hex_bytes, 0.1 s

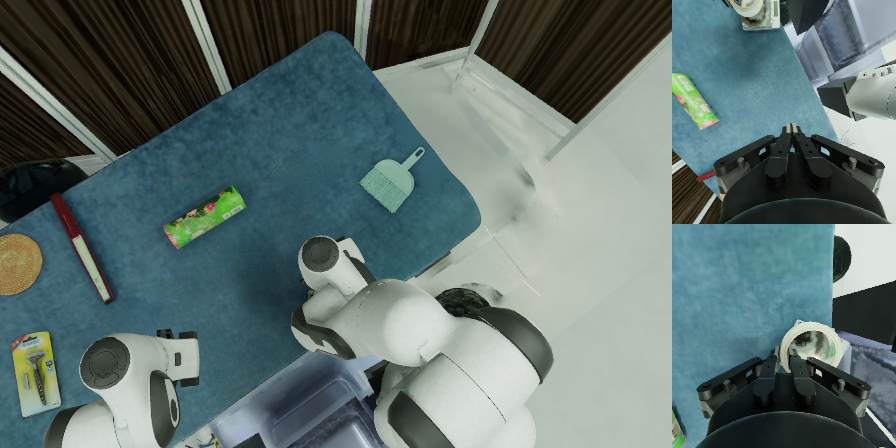R -25 1245 189, 1 100 -1, 50 -1 -86, 12. L -315 1059 0, 0 100 0, 11 0 -99, 1. Camera 1313, 0 97 26, 100 0 0

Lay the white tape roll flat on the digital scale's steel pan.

7F781B818800800800FFF800800800800800800FFC
